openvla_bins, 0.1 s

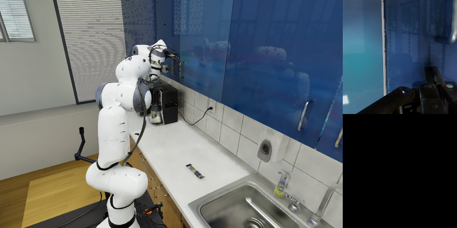R 23 -397 1288, 64 -19 74, -76 -27 59, 0. Camera 941, 0 -91 -42

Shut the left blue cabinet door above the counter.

128 128 128 128 128 128 0
